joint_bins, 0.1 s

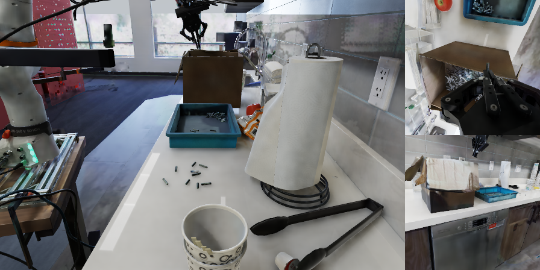R joints -1 11 20 -95 -3 125 -63, 667 213 309, 30 12 -95, -95 16 -28, 5. Camera 383 -968 380, 23 89 -39, 97 -25 0

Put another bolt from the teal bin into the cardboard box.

131 132 129 133 126 130 133 0
